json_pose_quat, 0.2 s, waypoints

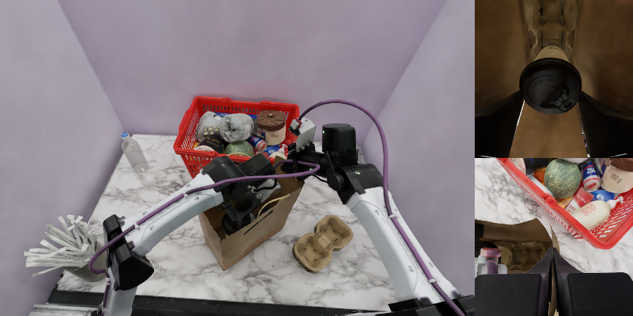R 387 -144 297, 64 58 -51, 65 -76 -6, 2. L 262 -15 196, 19 -20 -96, -78 -63 -2, 77. Camera -42 -24 833, 64 3 -76, 5 -100 1
{"right": {"position": [0.387, -0.144, 0.297], "rotation": [0.195, -0.820, -0.285, -0.457], "gripper": 0.002}, "left": {"position": [0.262, -0.015, 0.196], "rotation": [0.049, 0.893, -0.429, 0.129], "gripper": 0.077}}

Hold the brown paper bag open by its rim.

{"right": {"rotation": [0.194, -0.819, -0.286, -0.459], "gripper": 0.000}, "left": {"position": [0.259, -0.011, 0.193], "rotation": [0.046, 0.896, -0.427, 0.116], "gripper": 0.074}}
